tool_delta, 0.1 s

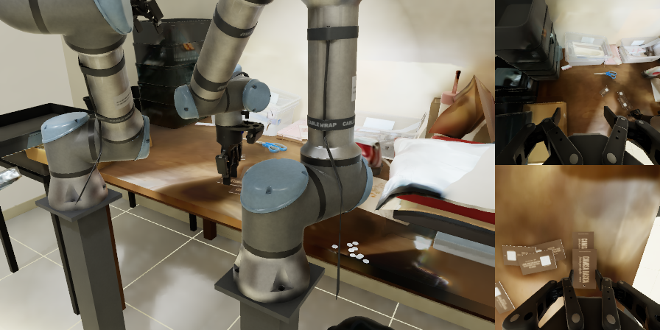R -51 484 1023, 0 100 0, -35 0 -94, 48. L -307 101 1295, 27 88 38, 83 0 -56, 88. Camera 520, 0 40 92, 100 0 0

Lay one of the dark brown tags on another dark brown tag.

R511499504500500500490
